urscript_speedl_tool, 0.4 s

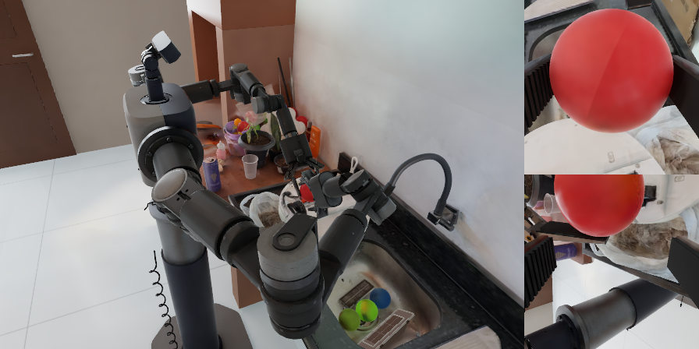R 134 634 811, -18 68 71, 34 72 -60, 72. L 156 657 859, 29 60 -75, -96 22 -19, 67. Camera 902, 0 56 83, 100 0 0

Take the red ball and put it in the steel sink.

speedl(in_tool([0.000, 0.000, 0.000, 0.00, 0.00, 0.00]), a=5) # right
rq_move(0) # right
speedl(in_tool([0.040, 0.052, 0.021, -0.08, 0.07, 0.11]), a=5) # left
rq_move(47) # left
